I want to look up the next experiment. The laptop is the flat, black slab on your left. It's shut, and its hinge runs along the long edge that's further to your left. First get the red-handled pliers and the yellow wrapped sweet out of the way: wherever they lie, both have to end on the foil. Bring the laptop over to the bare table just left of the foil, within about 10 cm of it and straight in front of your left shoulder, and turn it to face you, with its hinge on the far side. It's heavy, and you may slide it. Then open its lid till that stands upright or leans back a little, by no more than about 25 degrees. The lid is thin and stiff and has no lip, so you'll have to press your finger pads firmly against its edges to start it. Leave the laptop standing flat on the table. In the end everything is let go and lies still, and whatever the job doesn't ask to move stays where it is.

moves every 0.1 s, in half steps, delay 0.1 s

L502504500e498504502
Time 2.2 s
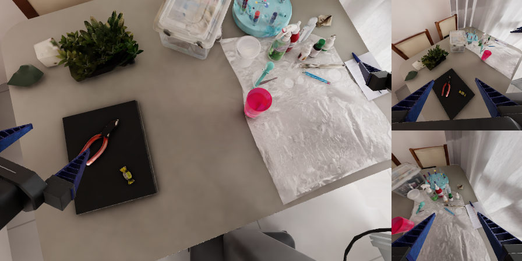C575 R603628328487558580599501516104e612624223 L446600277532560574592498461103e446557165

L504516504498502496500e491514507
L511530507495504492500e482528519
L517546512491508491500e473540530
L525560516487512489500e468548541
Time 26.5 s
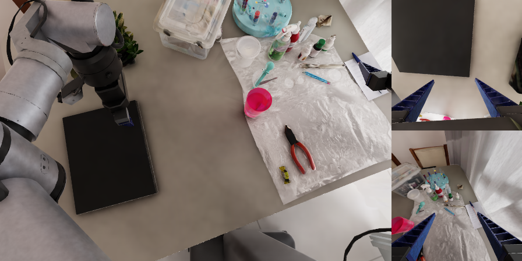C575 R603628328487558580599501516104e612624223 L454664310504598482474519595103e444575260

L504500500
hold
hold
hold
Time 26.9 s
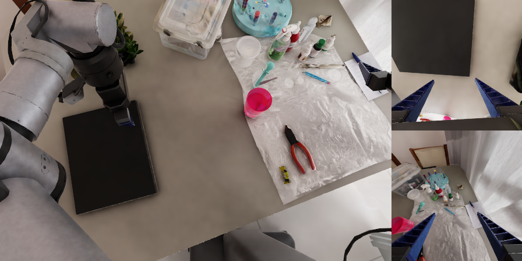C575 R603628328487558580599501516104e612624223 L455664310504598482475519595103e445576261

L504520500
L504542500
L502550496
L499548494
L501528492
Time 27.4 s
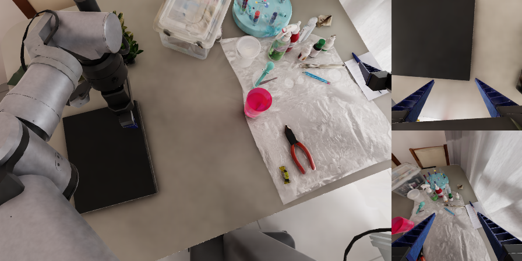C575 R603628328487558580599501516104e612624223 L455672311504598482475518595103e447579261

L501512488
L501502490
L499500488
L501498488
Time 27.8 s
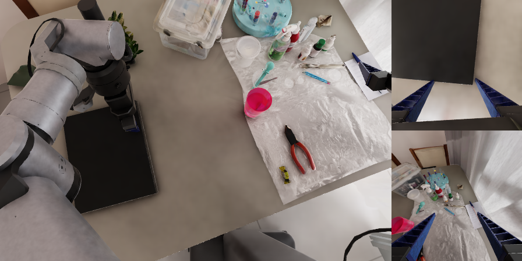C575 R603628328487558580599501516104e612624223 L456674308504598482475519595103e447580260

L501498488
L503498486
L503496484
L506498476
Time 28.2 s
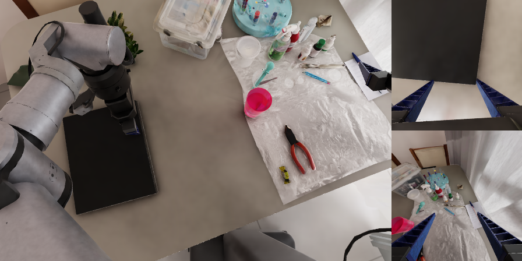C575 R603628328487558580599501516104e612624223 L457673307504598483475517595104e444579258

L507500470496504498500
L509502465496508500500
L511502463496510500500
L512504459496510500500
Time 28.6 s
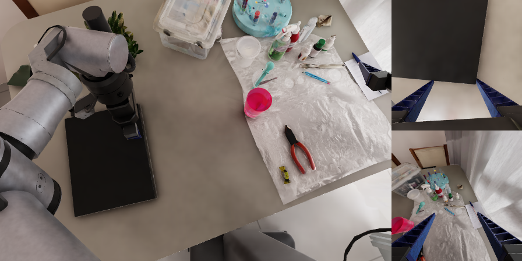C575 R603628328487558580599501516104e612624223 L459673303504599483479517596104e441578255

L512504459496510500500
L510504457496512502500
L510504457494512501500
L510504455494512499500
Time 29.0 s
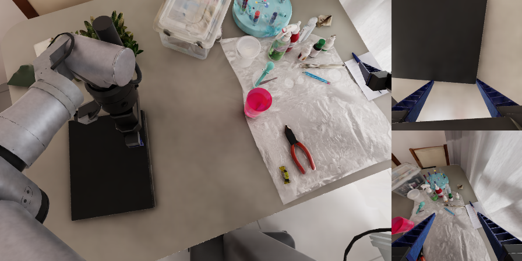C575 R603628328487558580599501516104e612624223 L461673299503599484485517598104e439577253

L508504455494510499500
L506504454496510502500
L506504454496512502500
L506504452494512499500
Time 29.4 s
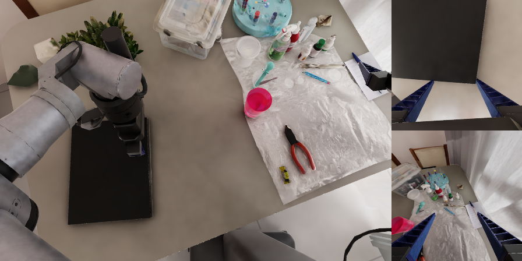C575 R603628328487558580599501516104e612624223 L463672293501599483494517598104e437576250

L506504454494510499500
L504504454496510502500
L504504452496512502500
L504504452494512501500
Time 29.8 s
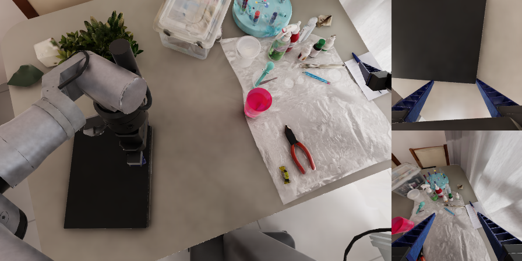C575 R603628328487558580599501516104e612624223 L465672287500599484502516599104e435575247

L502504452494510501500
L502504452494510501500
L500504450496512502500
L500504452496512502500
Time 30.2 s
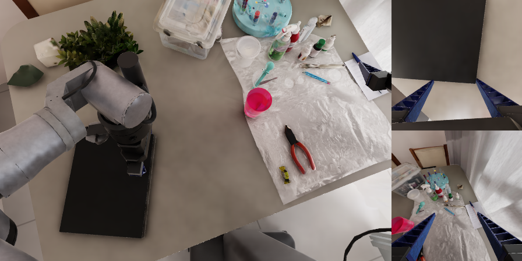C575 R603628328487558580599501516104e612624223 L467673281498599484510516598104e433573245

L498504452494510501500
L498504452494510501500
L496502449494510501500e490500477
L496502449494510501500e490500477
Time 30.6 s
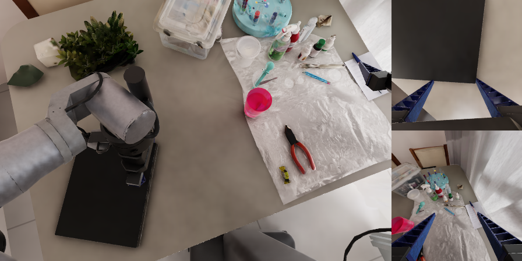C575 R603628328487558580599501516104e612624223 L467673276497599484516516597104e432572243

L496502449494510501500
L494502453496510502500
L494502453496510502500
L494502455494510501500
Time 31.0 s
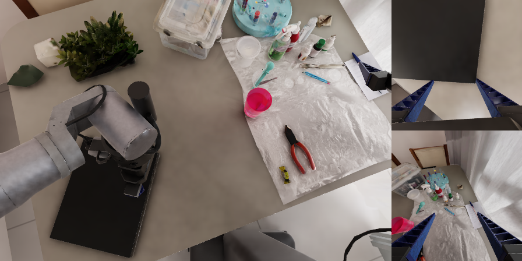C575 R603628328487558580599501516104e612624223 L468673270496599484523516596104e430571239

L494502459494508501500
L493504465496506502500
L493502469496504502500
L495502484494500501500
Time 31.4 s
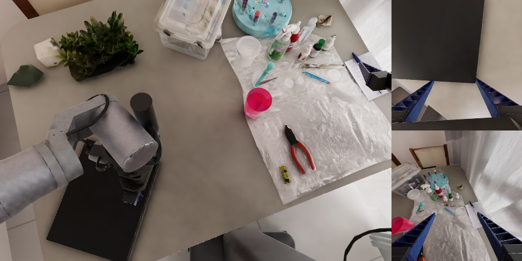C575 R603628328487558580599501516104e612624223 L468673266495599485529516594104e429570238

L496502496494500501500
L499502506
L503502512
L507500517
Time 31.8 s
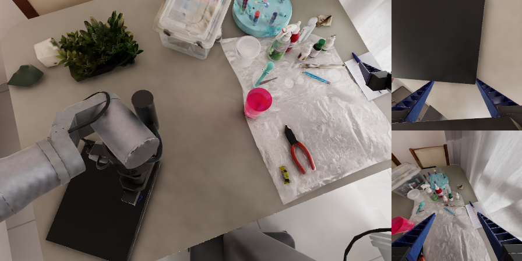C575 R603628328487558580599501516104e612624223 L468673267494598482529519594104e430571239

L505496514
L503482510
L503470508
L499456506
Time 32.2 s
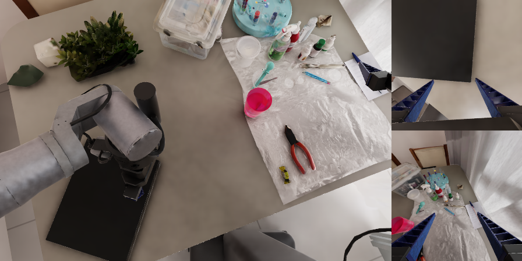C575 R603628328487558580599501516104e612624223 L469670269494598482529519594104e430570240

L500448504
L500452504
L500462504
L500478502
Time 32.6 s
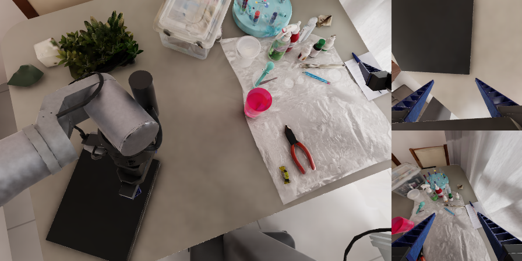C575 R603628328487558580599501516104e612624223 L469662269495598482529519594104e429566240

L500492502
hold
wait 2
L502498500e500502500
L510502501500498498500e500508498
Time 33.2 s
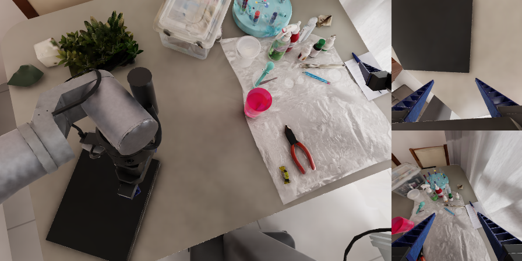C575 R603628328487558580599501516104e612624223 L469660270494598482529519594104e429565240

L524508500501496492500e501520494
L538512499499494488500e501532490
L546512500499492484500e501540484
L552512499502488480500e502546476
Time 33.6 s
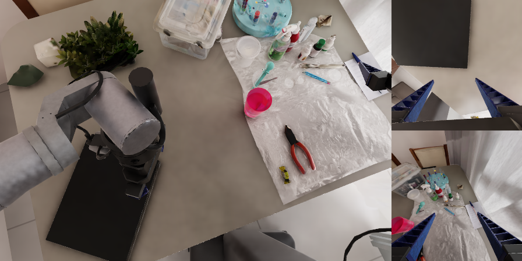C575 R603628328487558580599501516104e612624223 L476662270503598482527516595104e430571237

L552512499502482478500e503552466
L552510499502478478500e506558458
L546508502502474476500e509560449
L536506503500468476500e511558439
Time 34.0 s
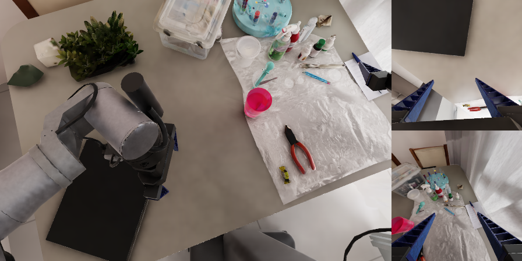C575 R603628328487558580599501516104e612624223 L485663270519597485517512598104e430580231

L518506504500460478500e514556427
L498506502500454480500e518550413
L474506498499450484500e520542403
L451508492499446488500e525532396
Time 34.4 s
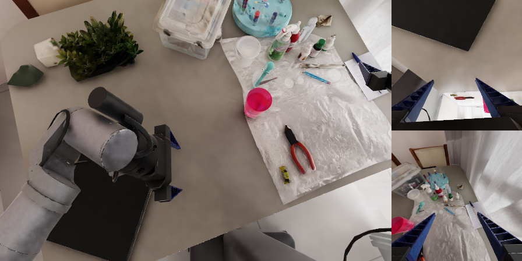C575 R603628328487558580599501516104e612624223 L487664271538592496486510598104e434591213

L427510480499442492500e532522390
L405510466496440498500e536510387
L386508450494440503500e540498389
L373506433493440507500e544488391
